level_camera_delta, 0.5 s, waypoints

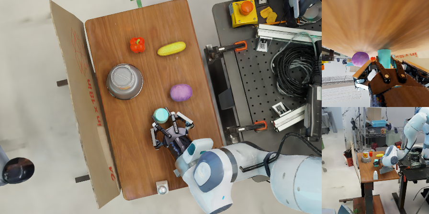R 2 1124 53, -45 50 74, -85 0 -52, 45. Camera 1156, 0 100 7, 100 0 0

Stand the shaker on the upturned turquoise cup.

R503500497498500499531
